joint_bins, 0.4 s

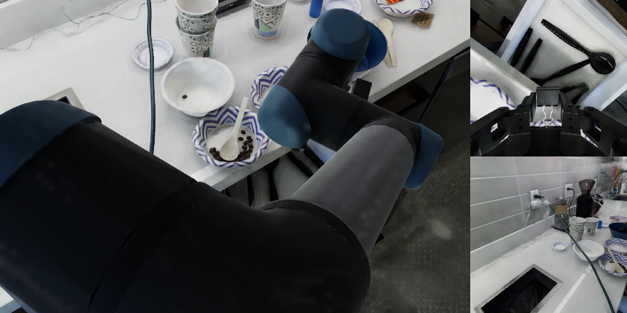R joints -197 -85 119 -127 -83 76, 500 17 78, 8 11 -99, -100 6 -8, 28. Camera -24 -12 811, 52 15 -84, 28 -96 0

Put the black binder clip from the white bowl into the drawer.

127 171 143 70 130 127 0
